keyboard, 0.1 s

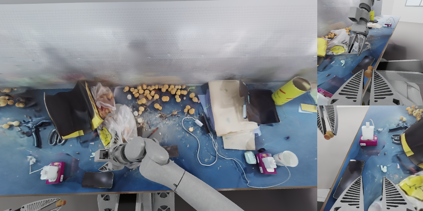R -272 734 48, -67 74 -8, -11 1 99, 56. L -398 665 -114, 73 57 36, 44 0 -90, 21. Base. Camera 786, 0 90 43, 100 0 0

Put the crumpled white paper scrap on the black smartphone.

R> a6 r1 w13 q1 x11 L> x1
